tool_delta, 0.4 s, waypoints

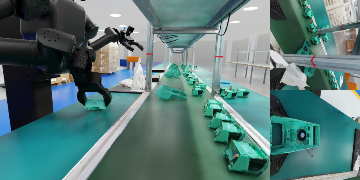R -167 206 758, 1 77 64, 100 0 -2, 80. L 36 -40 1416, 62 58 -53, -68 6 -73, 108. Camera 238, 0 18 98, 100 0 0

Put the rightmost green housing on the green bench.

R500500501500500500528
